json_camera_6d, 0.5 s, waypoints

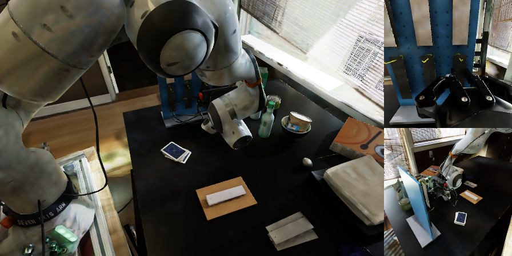R 60 -161 923, -30 -61 73, 96 -20 21, 31. Camera 626, -2 -76 -65
{"arm": {"position": [0.060, -0.161, 0.923], "rotation": [-0.019, -0.765, -0.643, 0.955, -0.204, 0.215], "gripper": 0.031}}

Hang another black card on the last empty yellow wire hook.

{"arm": {"position": [0.056, -0.166, 0.929], "rotation": [-0.025, -0.762, -0.647, 0.954, -0.212, 0.212], "gripper": 0.000}}
